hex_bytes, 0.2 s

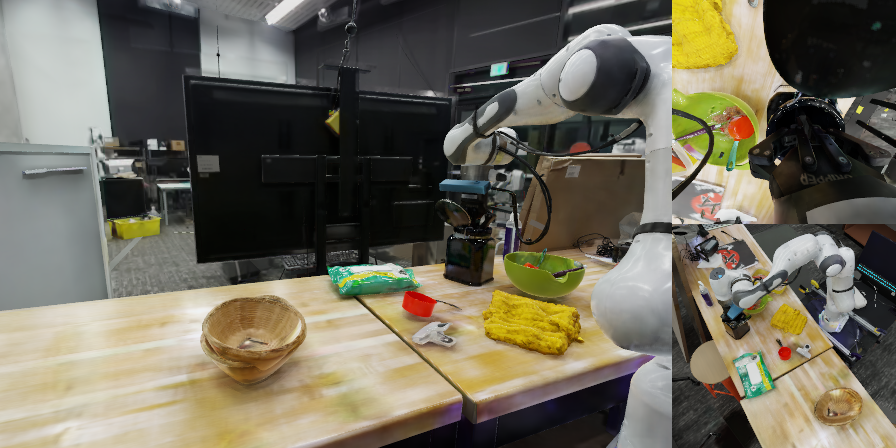R 407 228 992, -1 100 -1, -65 1 76, 10. Camera 352, 0 19 98, 100 -1 0

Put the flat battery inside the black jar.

7FC7FF7FF800800800FFF
